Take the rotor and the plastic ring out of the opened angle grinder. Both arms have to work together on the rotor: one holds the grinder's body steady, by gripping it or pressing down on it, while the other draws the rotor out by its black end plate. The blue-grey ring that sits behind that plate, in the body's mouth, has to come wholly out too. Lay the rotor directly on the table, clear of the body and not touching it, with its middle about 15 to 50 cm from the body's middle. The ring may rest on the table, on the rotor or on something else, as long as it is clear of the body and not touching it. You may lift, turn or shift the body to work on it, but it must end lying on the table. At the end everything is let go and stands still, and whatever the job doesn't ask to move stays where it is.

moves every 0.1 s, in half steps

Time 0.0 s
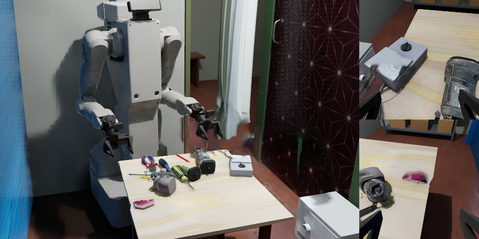C520 R437685631543536418412498453089e368674775 L546690693542540419411500454090e468673831

L492502494506504501500
R498498495 L485502485513510505500
R498498495 L475502475521516507500
R497498496 L475492466524518506500
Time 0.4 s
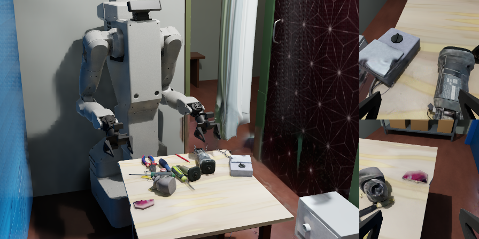C520 R437685631543536418412498453089e368674775 L542693691534551421408500460090e473675830

R497498496 L470492463524520506500
R498498495 L471492464524520506500
R499498497 L487494477514512503500
L491492479512510502500
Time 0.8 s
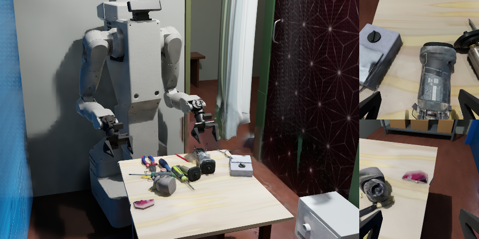C520 R437685631543536418412498453089e368674775 L537692685523563426404502471090e485678824

L485498481515510506500
L478502482517512507500
L496496486511510501500e690470522
L504500493514508499500e701458514
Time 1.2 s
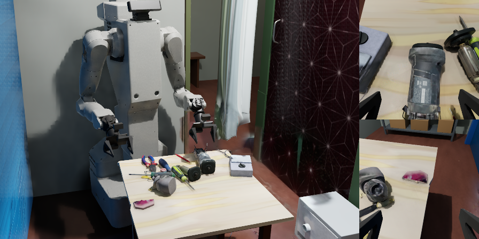C520 R437685631543536418412498453089e368674775 L533692682517567428403499476090e501677824

L497504494516510500500e693452503
L489506492518512500500e684450492
L496504491518512500500e669448481
L498502490518512500500e653448473
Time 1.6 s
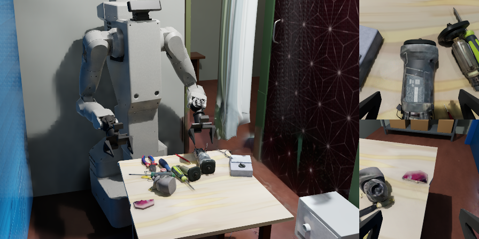C520 R437685631543536418412498453089e368674775 L529693680511573433402498481090e522671824

L503500490516510500500e628454469
L508496493511506497500e583468476
L514492494
L511494497
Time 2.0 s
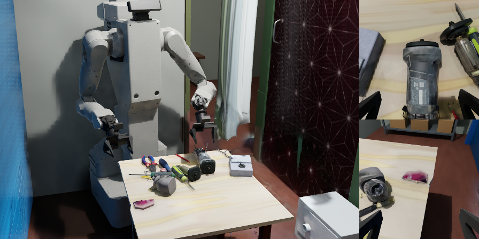C520 R437685631543536418412498453089e368674775 L532692679511576436401501484090e537666820

L493504501
L495502502
hold
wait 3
R512498502500490500500 L497522501505502503500
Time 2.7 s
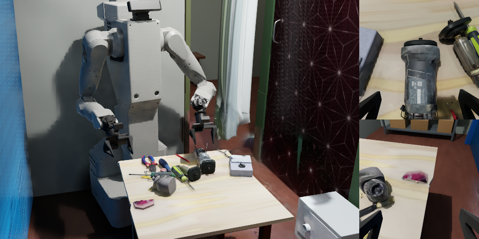C520 R437685632544536418412498452089e367674774 L531693679510577437401500484090e537666820

R525498504500480500500 L495546504512502504500
R538496505501472503500 L495568504517502502500e530488482
R544496503501468503500 L500572500515502501500e539484478
R536494501499474502500 L516546495510502498500
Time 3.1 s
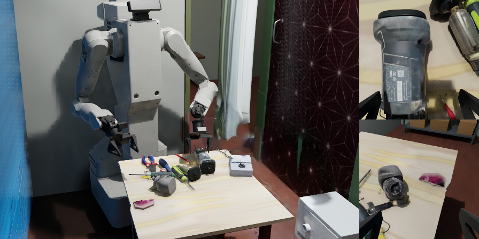C520 R444684633558537428422498437089e361675768 L526707681504584446401497487090e540665817

R534494500499474502500 L528540486
R545496506501466503500 L515550481e534486475
R557494508501460503500 L505548482e541480474
R550492500498460504500 L515534490
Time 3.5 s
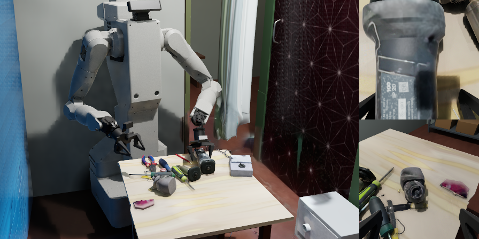C520 R454684636573538444439499420089e354675756 L528716678506584447401499487090e545663813

R550492500499460502500 L518512487
R551494502499462502500 L510508490e531482485
R551492502499462502500 L503504495498500499460e539476487
R553490503499460502500 L510498498501500498460
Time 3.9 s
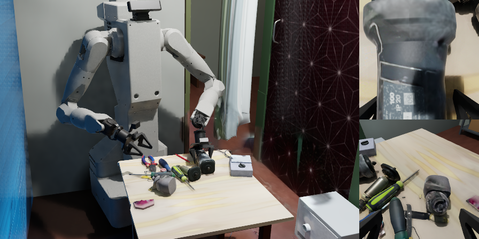C520 R465683638586539467464500407089e349675740 L530718677507584447401500486070e550660811

R548490499499462502500 L507492495499500502460
R548490496496462503500 L500494496498500499460e525482491
R551490498497462501500 L498472499489502499460e538468505
R551490498499462502500 L497450501479506500460
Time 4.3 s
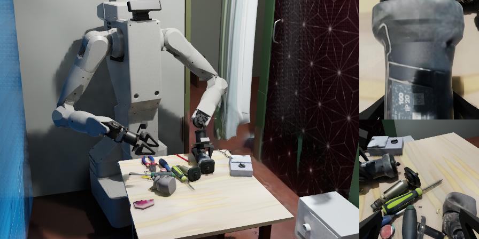C520 R476683641591540492491500400089e350674722 L530718678507583445401499487064e555656812

R548488494499464502500 L500424504469510499490
R548486496499464502500 L503402499460514494490
R530488491497478501500 L516408483467508494490
R531490494497476501500 L524420481474516493490
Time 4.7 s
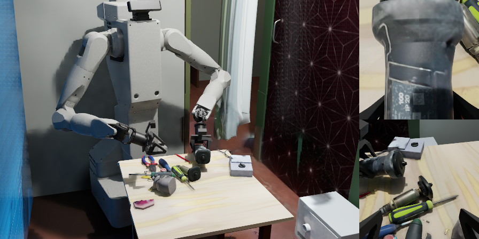C520 R484681642591540512513500401089e355672707 L528710682500575434400497497064e561647820

R537494504499468502500 L517432484475526496490
R546500507501462503500 L505436487475536500490
R549484497498464499500 L518440487480536496490
R547486498498464499500 L520446479482536495490
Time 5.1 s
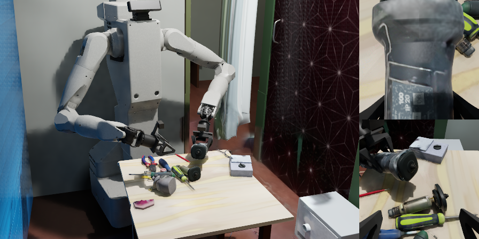C520 R492682645584541536539502408089e362670694 L526706685481570432403495523064e568638822

R546488502498464499500 L519446476481536497490
R549490515499462497500 L516450474480536499490
R550492522499462497500 L512452477482538500490
R546496525498462499500 L510454478484538500490
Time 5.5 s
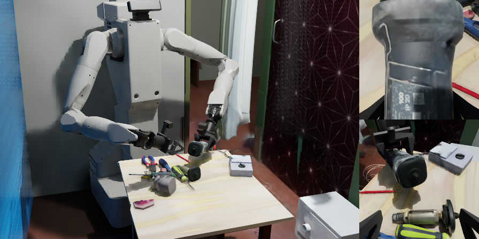C520 R499682650571541557562502422089e374667684 L526705687462568438413496549064e573631820

R545498526498462499500 L510452476484536500490
R546500533499466497500 L510452469484520500490
R546504536499474497500 L513454468485506499490
R540506535501480498500e539486473 L506458472486500501490
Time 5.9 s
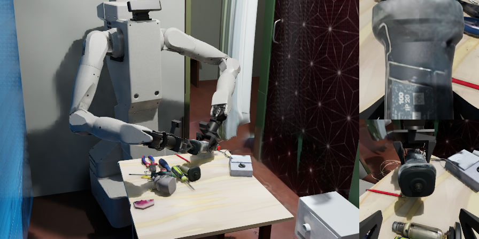C520 R506683656557541571578501437089e385665678 L528704687454567442420497559064e575630818

R531508530501488498500e520486479 L500462475487500502490e498502499
R520508518 L500462475487500502490e498502499
R515500506 L502464476488500501490
R513504509 L497470480490502502490
